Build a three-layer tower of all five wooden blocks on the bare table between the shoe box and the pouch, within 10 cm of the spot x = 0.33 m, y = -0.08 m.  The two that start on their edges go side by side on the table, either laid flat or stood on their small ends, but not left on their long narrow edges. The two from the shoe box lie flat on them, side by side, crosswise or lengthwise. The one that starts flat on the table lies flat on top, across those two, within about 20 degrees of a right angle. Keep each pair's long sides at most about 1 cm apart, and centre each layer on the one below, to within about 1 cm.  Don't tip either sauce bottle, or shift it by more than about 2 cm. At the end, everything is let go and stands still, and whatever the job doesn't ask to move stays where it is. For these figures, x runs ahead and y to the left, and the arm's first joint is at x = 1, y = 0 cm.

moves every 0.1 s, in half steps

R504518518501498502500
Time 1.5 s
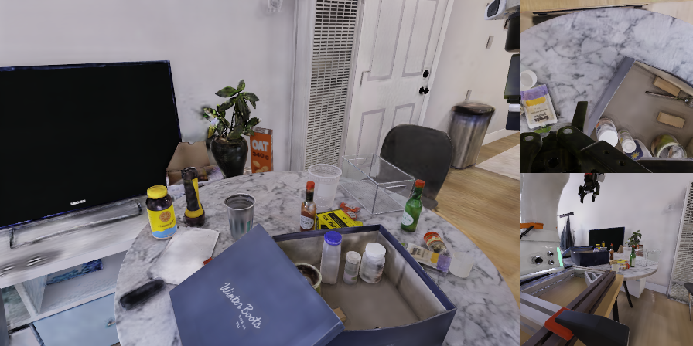C526 R601535355504598481421492439088e672464274

R508538536501498506500
R517572567506490522500
R526598592509484538500
R532614604514474557500
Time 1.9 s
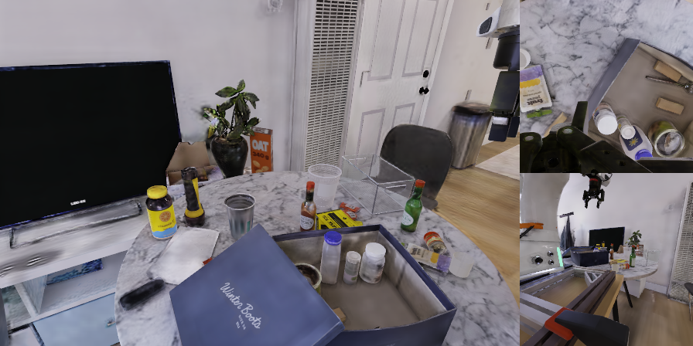C526 R602545365493598483426484435088e673464277

R535618605519466571500
R525614599520464575500
R510606591519464575500
R491602591517466567500
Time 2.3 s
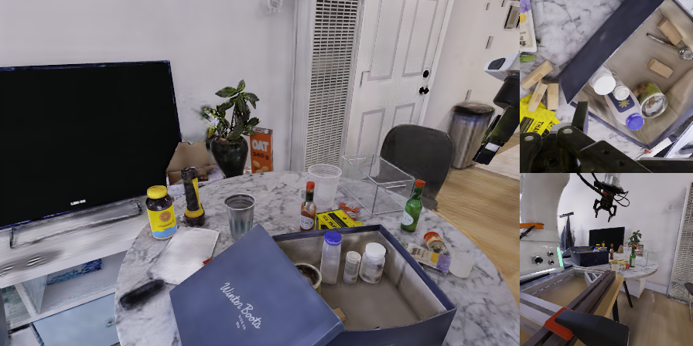C526 R607560379464592488444468423088e679464281

R481604598515468559500
R481612607517472545500
R485618616521472534500
R496612615530474517500
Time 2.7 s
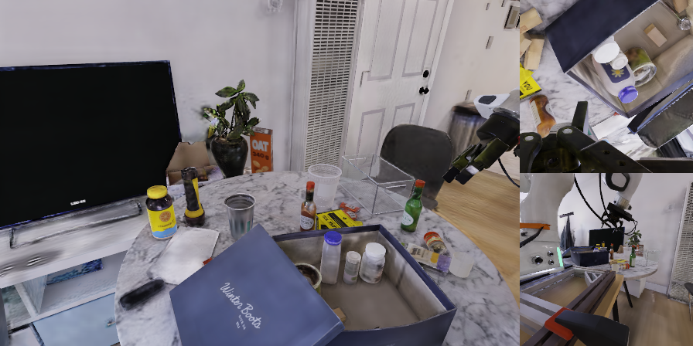C526 R604578392436576487470460413088e680463306

R504604614539476503500
R506586595539482494500
R504570573536484492500
R503550552530488492500
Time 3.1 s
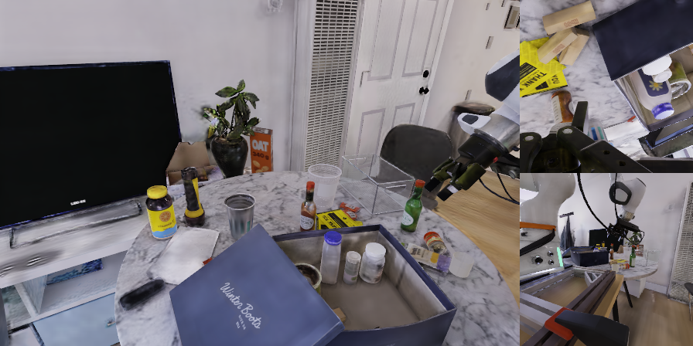C526 R605592403438578494478476406088e671462323

R500538538522492496500
R500520527515496499500
R499508521510498502500
R496498515506500504500
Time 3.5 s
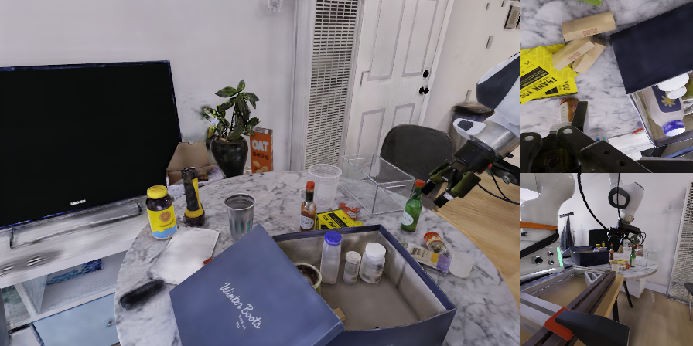C526 R605596406441581497480482404088e670463327

R496494515504500505500
R495494513504502505500
R494494514504502505500
R494494512504500505500
